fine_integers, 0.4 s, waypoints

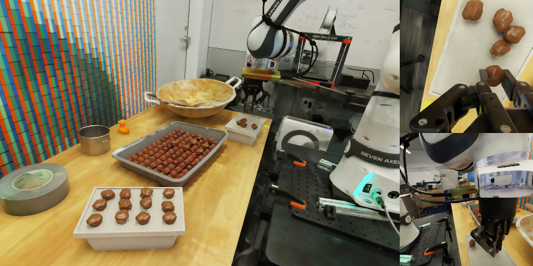R 393 -224 113, -1 0 -100, 94 34 -1, 20. Camera 213 680 414, 35 -83 -43, -90 -43 9
39284,-22357,11306,-17967,-25677,88,2038

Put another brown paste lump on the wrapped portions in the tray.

47959,-10106,10626,-13590,-28295,21,2025
